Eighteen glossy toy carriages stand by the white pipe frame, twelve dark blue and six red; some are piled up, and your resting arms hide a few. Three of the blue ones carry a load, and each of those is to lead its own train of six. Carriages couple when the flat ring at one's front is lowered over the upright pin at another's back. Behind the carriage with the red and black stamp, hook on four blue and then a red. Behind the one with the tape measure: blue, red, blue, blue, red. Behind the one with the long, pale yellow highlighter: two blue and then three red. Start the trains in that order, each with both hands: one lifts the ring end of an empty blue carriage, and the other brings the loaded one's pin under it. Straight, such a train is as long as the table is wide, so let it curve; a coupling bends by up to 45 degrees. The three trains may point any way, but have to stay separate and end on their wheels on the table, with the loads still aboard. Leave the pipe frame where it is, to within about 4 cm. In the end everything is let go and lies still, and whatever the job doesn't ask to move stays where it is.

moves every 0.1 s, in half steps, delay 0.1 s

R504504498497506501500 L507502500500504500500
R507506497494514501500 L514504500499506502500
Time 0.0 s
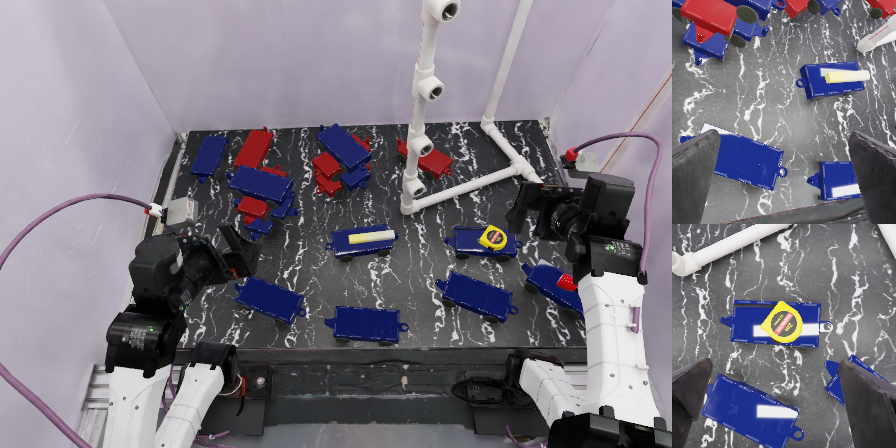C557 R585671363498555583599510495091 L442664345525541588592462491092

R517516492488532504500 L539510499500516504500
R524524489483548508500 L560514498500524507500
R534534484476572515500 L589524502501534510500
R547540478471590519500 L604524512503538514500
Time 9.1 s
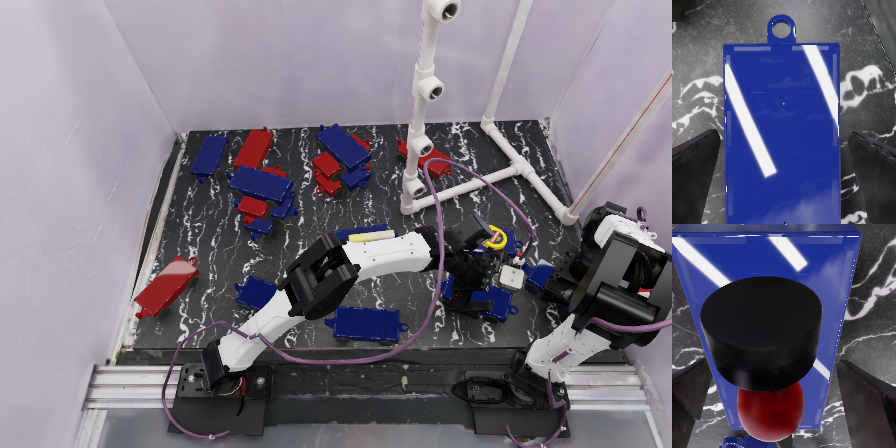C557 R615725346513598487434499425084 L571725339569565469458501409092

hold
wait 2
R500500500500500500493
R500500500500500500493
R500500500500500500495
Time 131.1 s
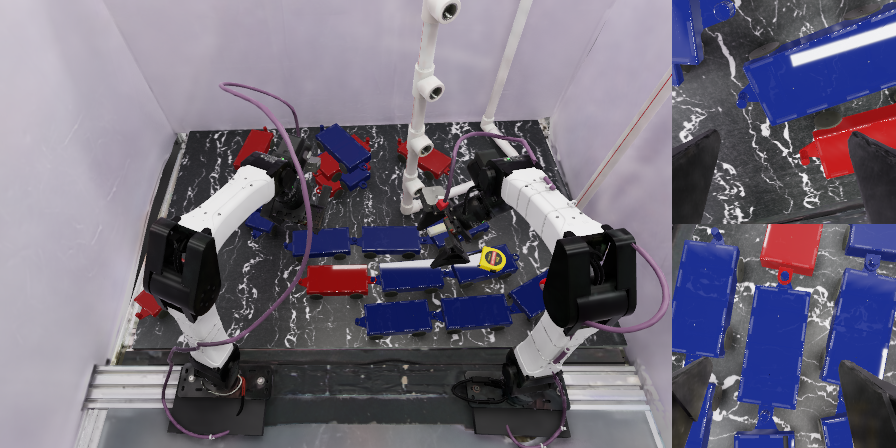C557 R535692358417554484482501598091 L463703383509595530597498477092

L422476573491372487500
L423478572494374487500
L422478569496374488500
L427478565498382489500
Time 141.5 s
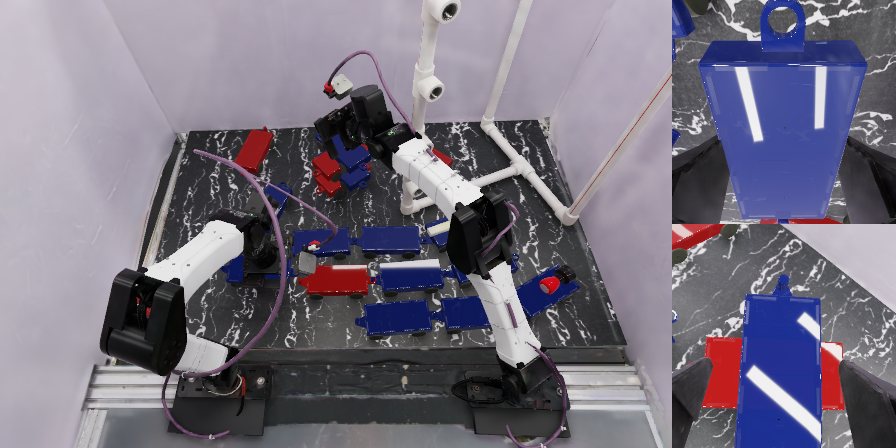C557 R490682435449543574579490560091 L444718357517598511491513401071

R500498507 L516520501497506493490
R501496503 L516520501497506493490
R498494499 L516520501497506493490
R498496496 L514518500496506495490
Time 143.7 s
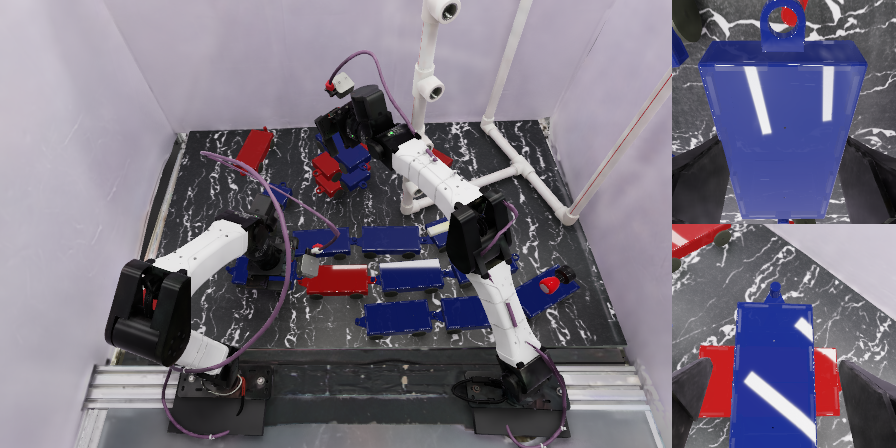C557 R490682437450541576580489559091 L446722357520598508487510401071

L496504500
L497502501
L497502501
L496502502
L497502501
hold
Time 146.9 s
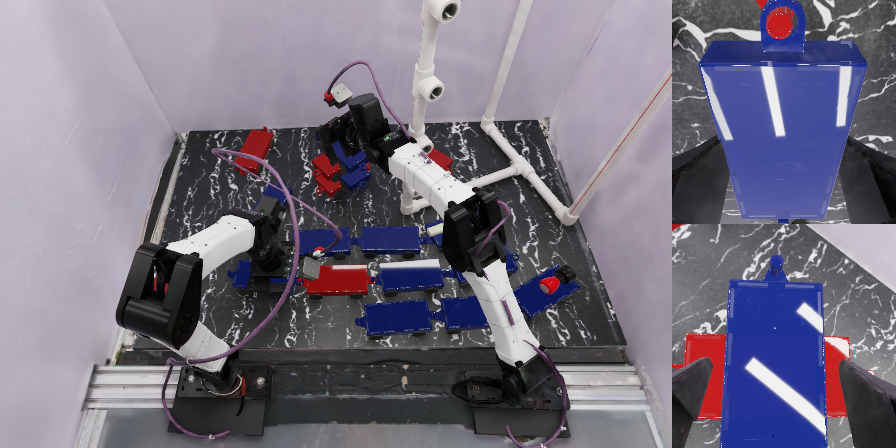C557 R490692437451548573580490559091 L445726356517599500486502401071

R498518503
hold
R499488502
R499482502
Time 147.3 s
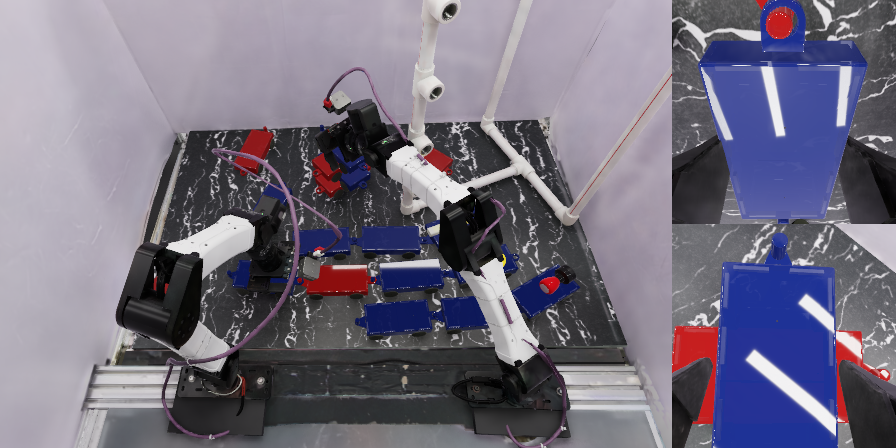C557 R490697437452551572579491560091 L445726356517599500486502401071

R499482502
R499484502
R499484502
R500488500
R500490500
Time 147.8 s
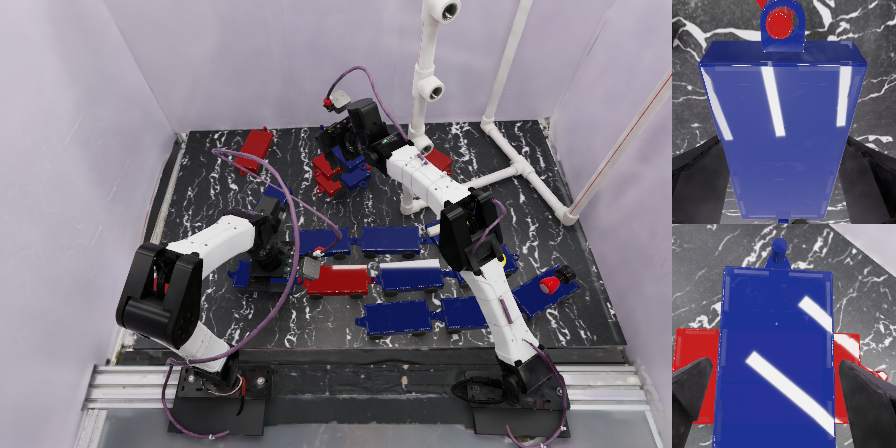C557 R490696437451550572579490560091 L445726356517599500486502401071

R500492500
R500492500
R500492500
R500492500
R500492500
R500492500
R500492500
R500492500
R500492500
R500492500
R500492500 L498500499498500499523
R500494500 L498500499498500499523
R500494500 L499500497498500499520
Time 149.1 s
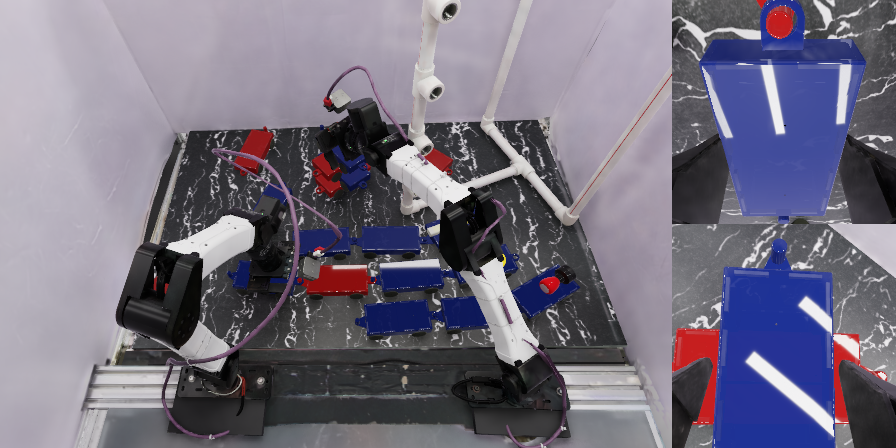C557 R490696437451550572579490560091 L445726356517599500486502401081

R500494500
R500494500
R500494500
R500494500
R500494500
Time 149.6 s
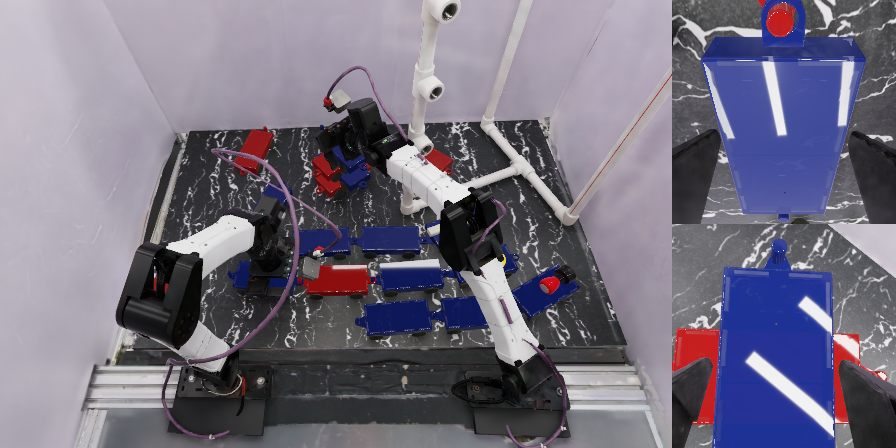C557 R490696437451550572579490560091 L445726356517599500487502401092

R500494500
R500494500
R500496500
hold
hold
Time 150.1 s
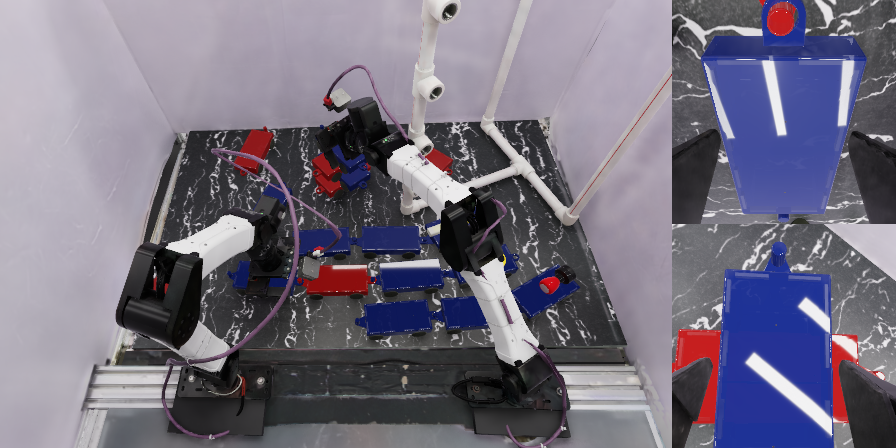C557 R490695437451549572579490560091 L445726356517599500487502401092

hold
hold
R500498500500500500467
R500496500500500500467
R500496500500500500475
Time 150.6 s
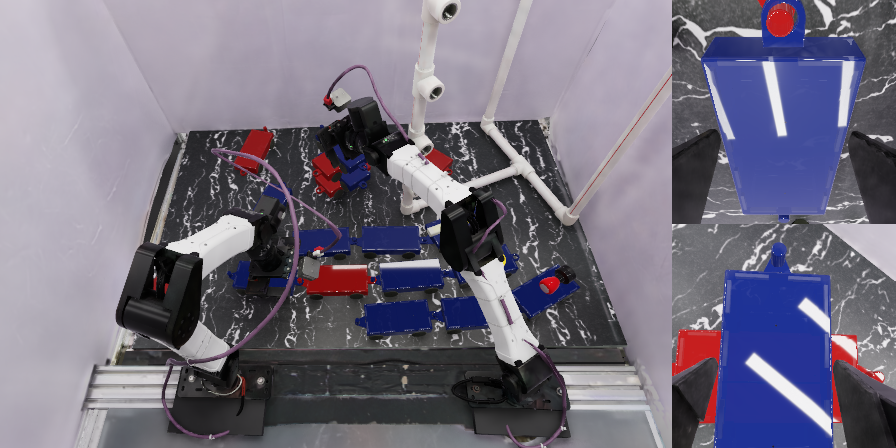C557 R490695437451549572579490560078 L445726356517599500486502401092

R500496500500500500487
R501484498502500501487 L501488503506500499500
R501474498503500502487 L501476506508500498500
R503444495508500505490 L502456508518500495500
R504416493512500508490 L504434512526500493500
R504408493513500509490 L503422518524494492500
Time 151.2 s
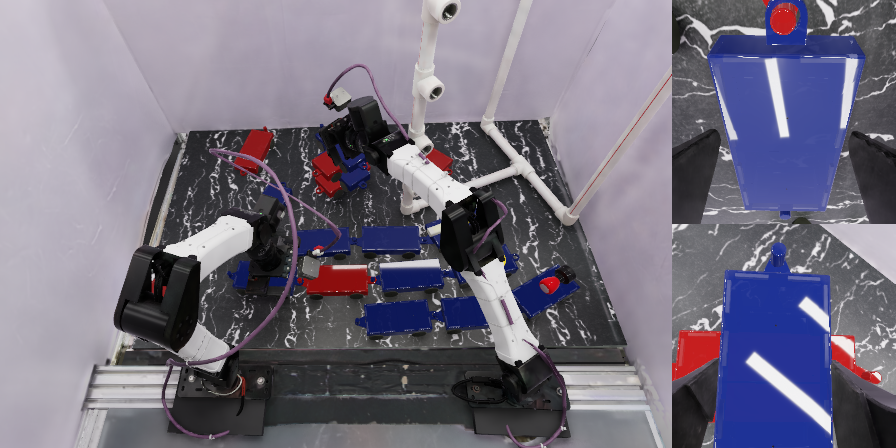C557 R490693437451548573579490560072 L446724357518598503486506401092

R504414493512500508490 L499422521516488494500
R504438493508500505490 L495432552504464491500
R502460494 L494436584499442487500
R500470496 L493444619497416479500
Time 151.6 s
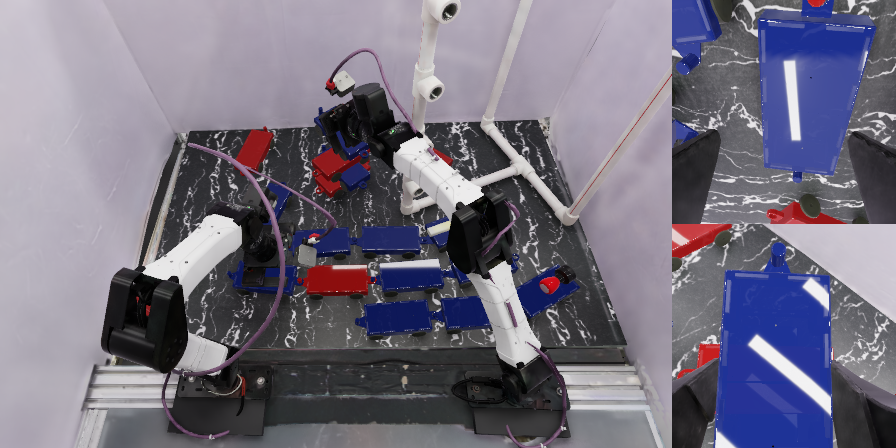C557 R490680436449541576580489559072 L445713362522597513493514401092

R499470494 L492452638495398475500
R499466494 L492452645498386470500
R497472493502498501490 L494448653503380469500
R496474481500496500490 L497452645508384469500
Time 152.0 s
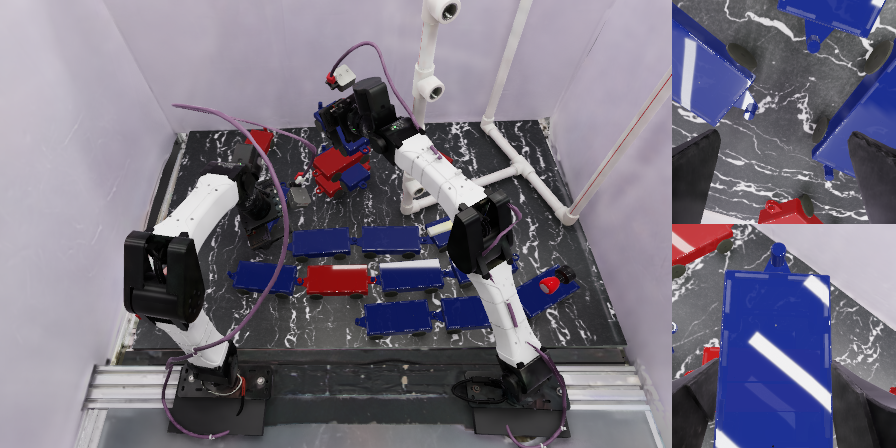C557 R491676436449540576580489559072 L443707383523595521539511409092

R493466470500492500490 L498454644514388471500
R488462445500486500490 L496472628517400478500
R484462425502482501490 L491488618518410483500
R475488394501474498490 L490510593516430489500
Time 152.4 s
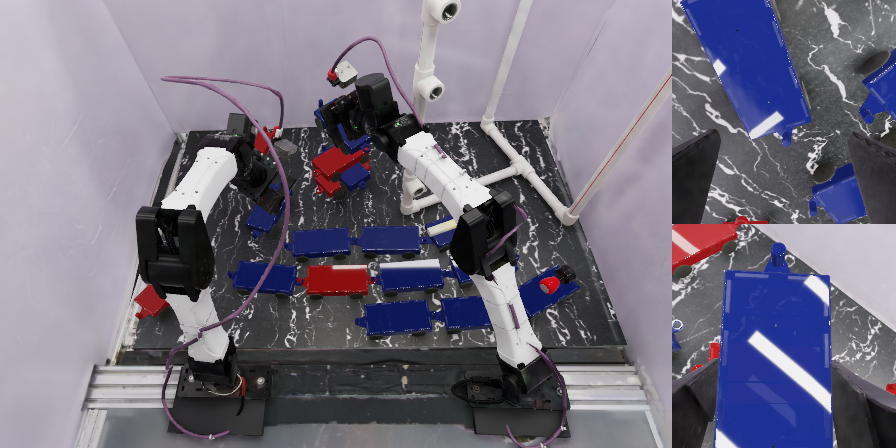C557 R492672433448541575579489561072 L443704401522592534578505437092

R459508376503466499490 L490526579516444494500
R445530356504458500490 L491534558513462499500
R439538344508454503490 L492538545509474501500
R438540334509452504490 L492534531505482503500
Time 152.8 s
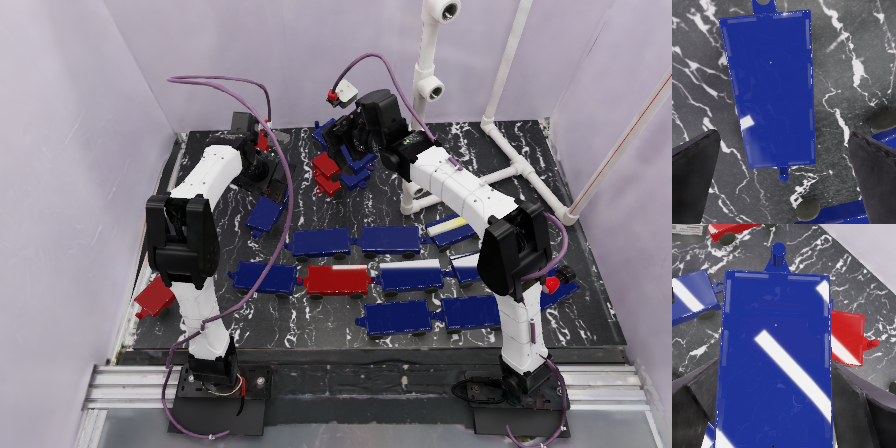C557 R490672413439544566570490571072 L443709409517591539590502456092

R438536330511450505490 L491534521502486504500
R437532329512450508490 L491520518504488505500
R441534326512450508490 L491510518507490504500
R442540325510450506490 L491502518509492504500
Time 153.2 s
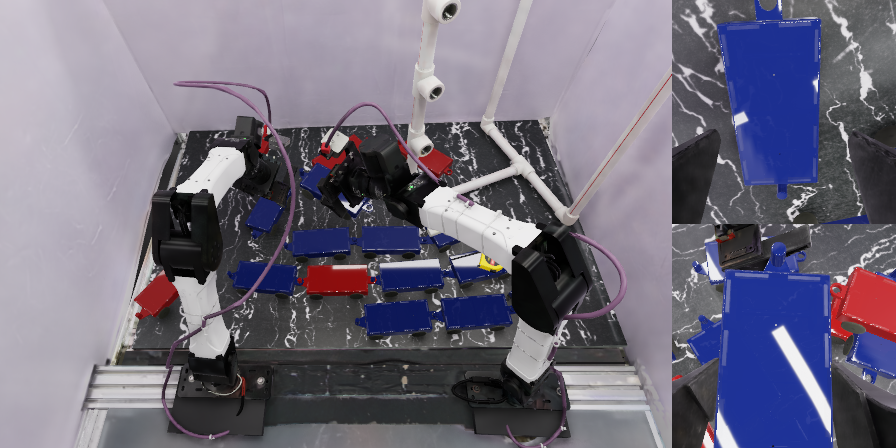C557 R484678386426543552552489584072 L443714410516592537591501459092

R444546324508450505490 L491500518509492504500
R447552323507450504490 L492500516509492504500
R450560323505452503490 L492496516509492504500
R456576336505456503490 L493496515508492503500
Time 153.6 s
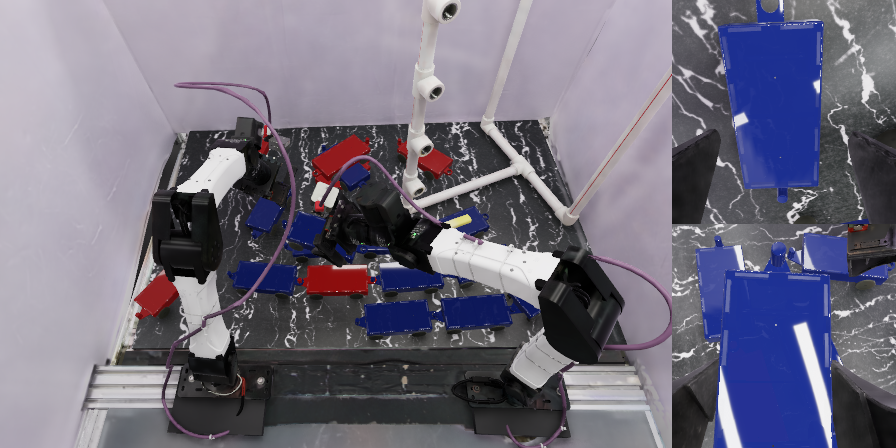C557 R478683358415540534531487594072 L443715410515591538592502460092

R460590348505460503490 L495494511505494503500
R469604385503468502490 L497492508
R475610413503476502490 L498494503
R479600451504484505490 L501494503
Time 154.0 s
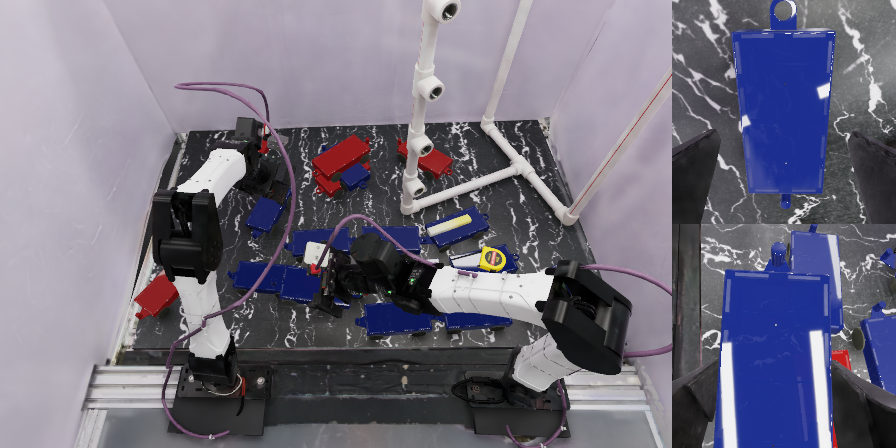C557 R474694335410539517512486598072 L442715411513590541593504463092

R483602470503490502490 L502494501
R490598482499492497490 L502494501
R495588485497494493490 L503494502
R495572485497494493490 L503494502
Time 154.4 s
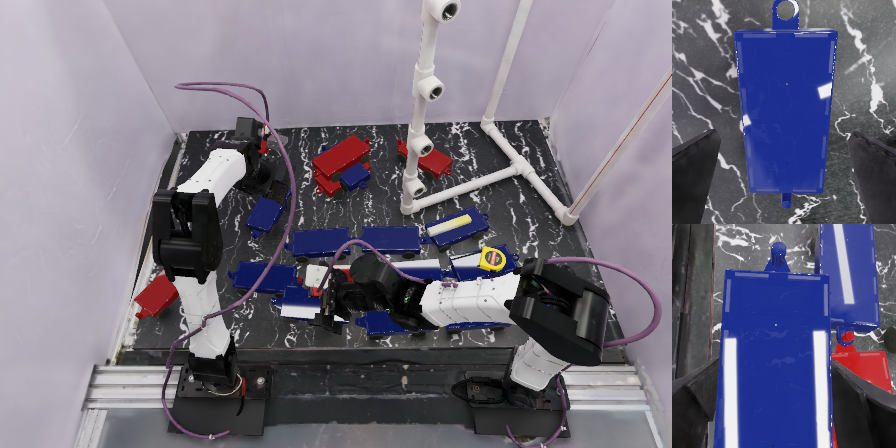C557 R472705332409539514509486599072 L442715411512591541593504463092

R498568484497494491490 L502494501
R502562482497494491490 L502496501
R505556482495494490490 L502496501
R505552482497494491490 L502494501
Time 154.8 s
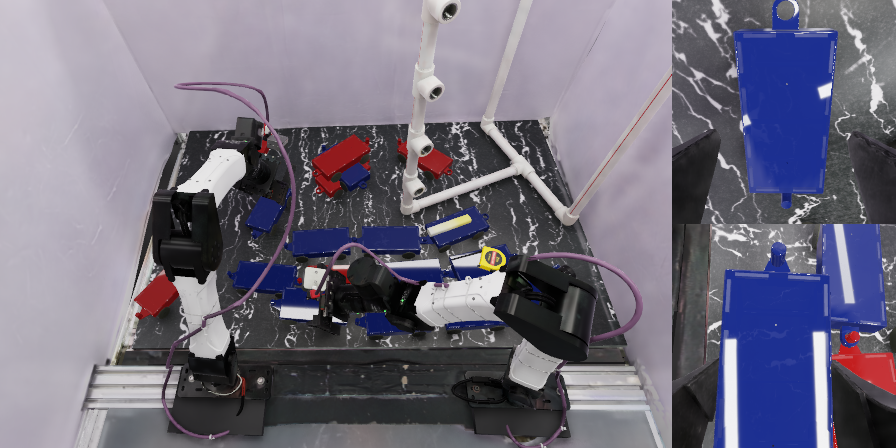C557 R471708332409539514509486599072 L442715412512591541593504463092

R505550482497494491490 L502496501
R505550482497494491490
R506550480497494491490
R507546481495496492490
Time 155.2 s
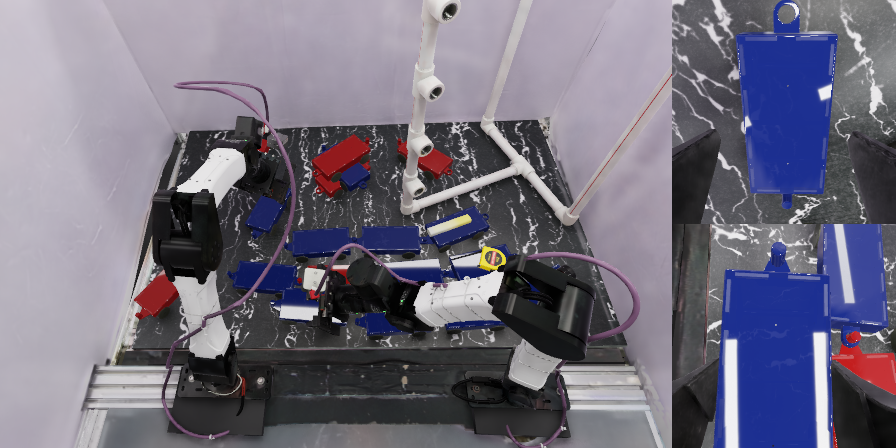C557 R471709332409539513508486599072 L442714412512590541593504463092

R507532485497496493490
R502510494
R494494501
R496492502
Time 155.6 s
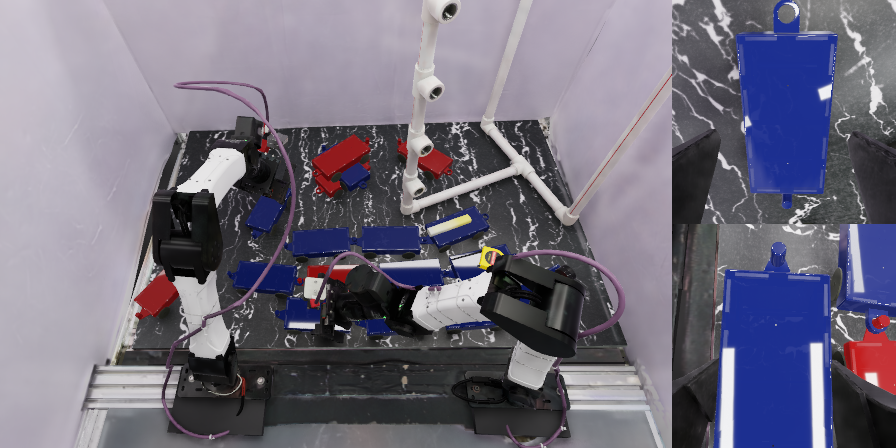C557 R472715330411543511506487599072 L442714412512590541593504463092

R496494502
R497496501
R499496502
R497496501
R499496502
R499496502
R497496501
R497496501
R499496502
R499496502
R499496502
R499496502
R499496502
R499496502
R500508500498500499490 L502510504498500499500
R501518498498500496490 L506520506496500500500
R504532498495500492490 L506534506493500500500
R505544496495500490490 L506548506487500501500
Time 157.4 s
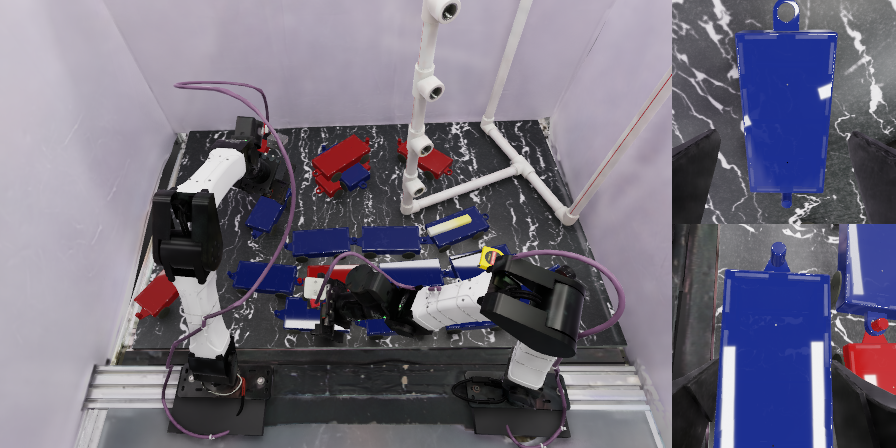C557 R472715330410543511506487599072 L442714412512590541593504463092

R505548496495500490490 L502560501484500502500
R504542498495500490490 L502564497483500501500
R501526498497500493490 L501556491484500502500
R500516500 L501544491487500501500
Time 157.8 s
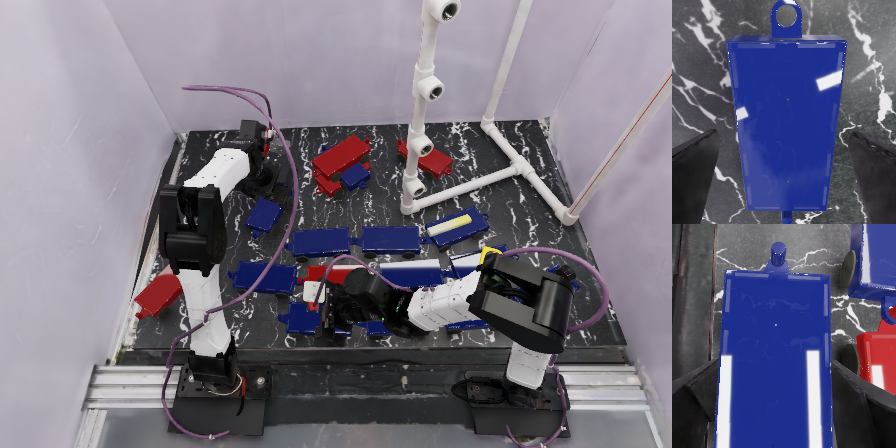C557 R473721329413547510505489599072 L442721412512593536593503463092

R498510499 L500532496492500502500
R497508501 L501526498493500500500
R498508499 L501522498
R497508501 L503520499
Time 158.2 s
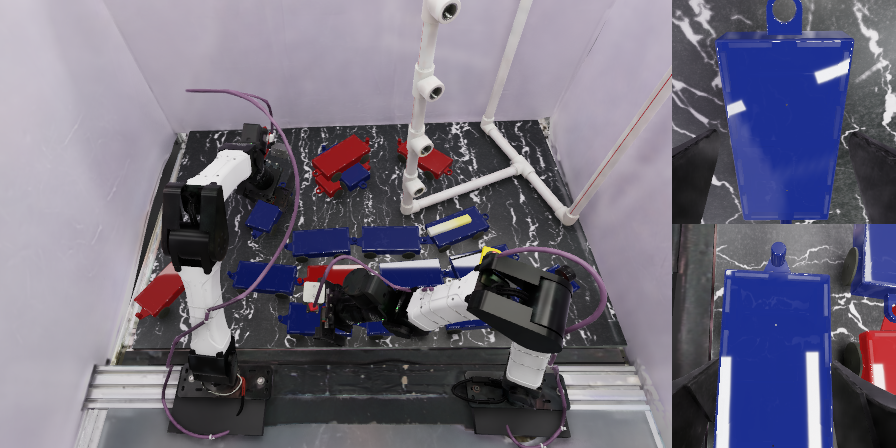C557 R473721329413548510505489599072 L442724412511594533593502463092

R500508500 L501518498
R500508500 L501518498
R502504501 L501518498
L501516498
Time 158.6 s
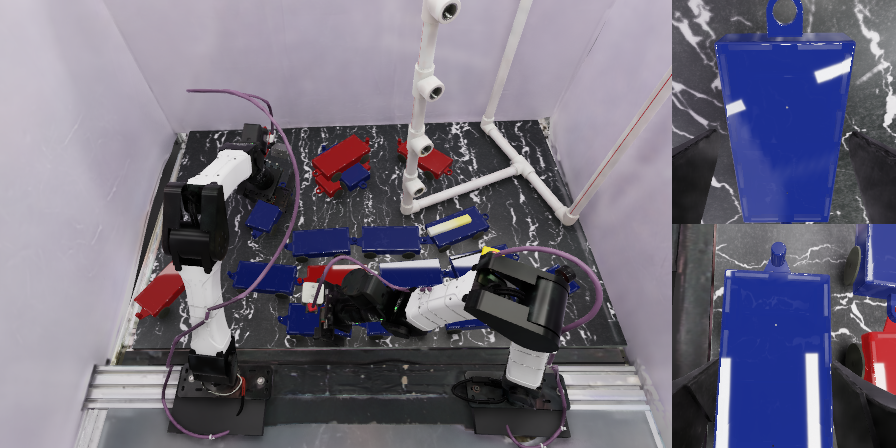C557 R473722329413548509505490599072 L442724412511594533593502463092

L502510497
hold
hold
L502496501
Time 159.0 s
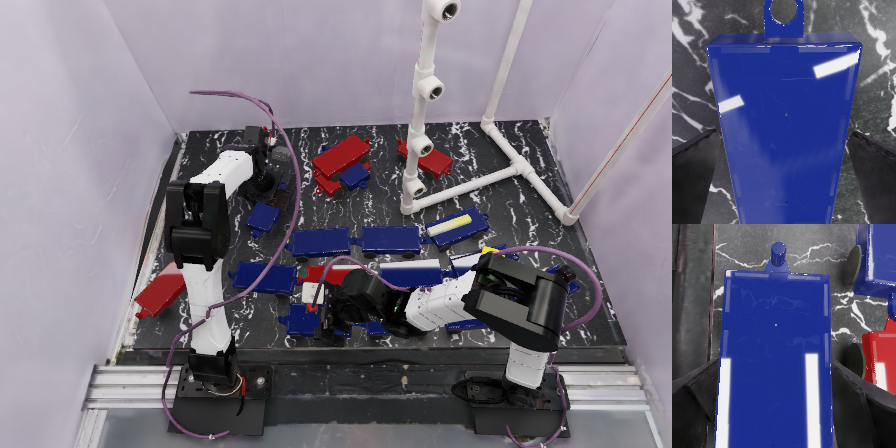C557 R473722329413548509505490599072 L442727411511595530593501463092

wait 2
R500500500500500500521 L502498501501500498467
R500500500500500500521 L502498501503500499467
R500500500500500500518 L502498501503500499475
L502498501502500501489
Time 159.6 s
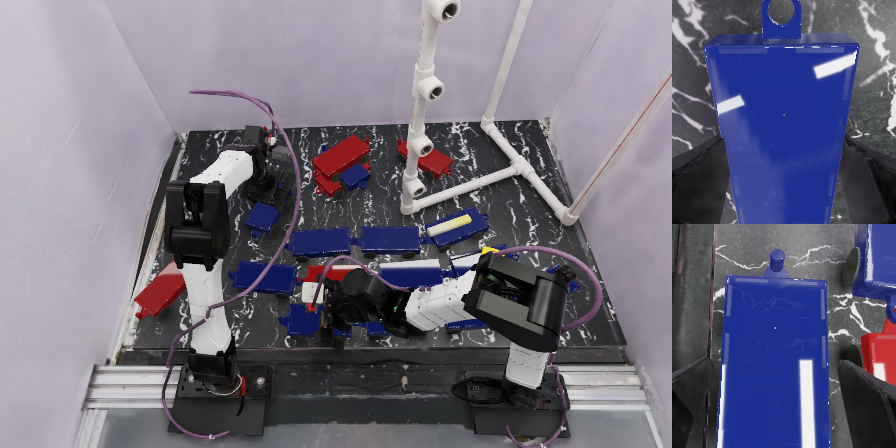C557 R473722329413548509505489599091 L442726411511595531593501463070

R503504499 L502498501502500501489
R503504499 L500498500500500500489
R503504499
R503504499
R503504499
R503504499
R503504499
R503504499
R503504499
R503504499
R503504499
R503504499
R503504499
R503504499
R503502499
R503502499
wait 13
R500486500501500503500 L502486504506500499490
R497472501503500507500 L501472506508500498490
R493446503506500513500 L502444511516500498490
R490418505509500520500 L503420514523500498490
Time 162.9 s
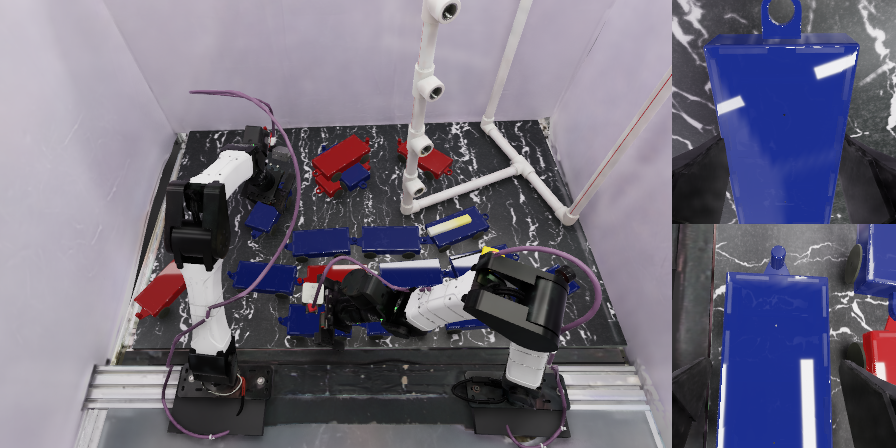C557 R473722329413549509505490599091 L442726411511595531593501463071

R488400507510500521500 L502400511523500498490
R490398508509500520500 L501396506518502497490
R512402522504504512500 L499406480511510502490
R533406538501508506500 L495418459506518506490
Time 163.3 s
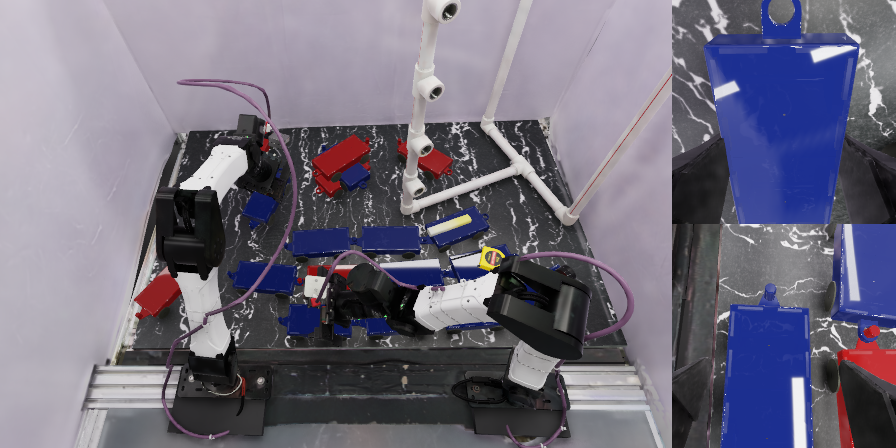C557 R472711330409540511506486599091 L442713413512591539593504463071

R568412575501514503500 L491434411504538512490
R593414603501518503500 L488442374504556517490
R614428618501520503500 L485464331506574520490
R625444616499520502500 L486478315506586523490
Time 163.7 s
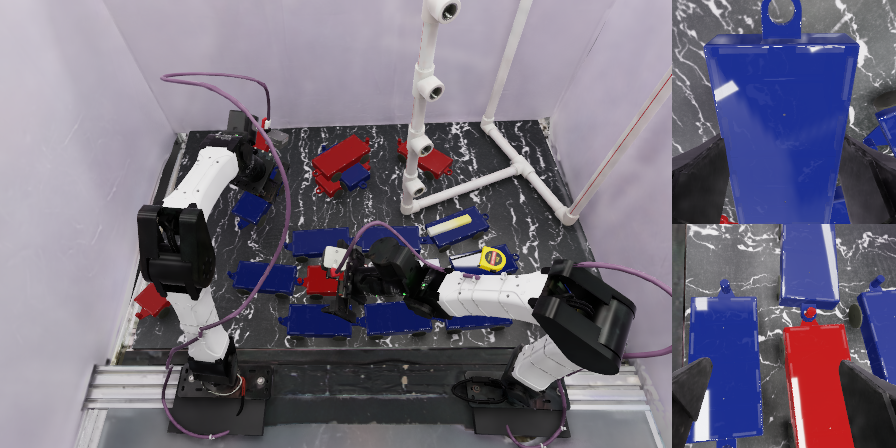C557 R483700342410538521516485598091 L441702401513590541586510450071

R631454599500516504500 L489494314511592524490
R638458589497512508500 L490502320512596522490
R646462572500510512500 L492510328513594520490
R653470558500508514500 L491514333514592519490
